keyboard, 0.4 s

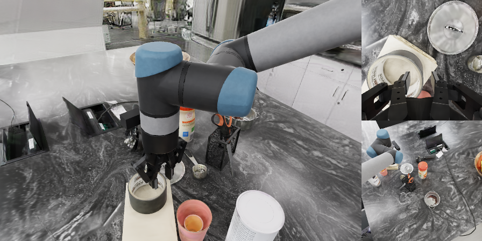R -30 402 336, 1 100 0, 75 0 66, 36. Camera 504, 2 58 82, 100 -4 0

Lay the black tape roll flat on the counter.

> f1 x36
